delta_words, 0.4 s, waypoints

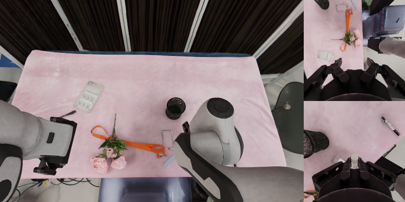R 182 730 114, -1 99 -10, 64 -7 -76, 18. L -253 515 55, 0 100 -2, -7 -2 -100, 85. Camera 829, 1 93 38, 100 -1 0

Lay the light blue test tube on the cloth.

R down 58 away 1 tipnear 1 ccw 9 tipleft 7 close 18
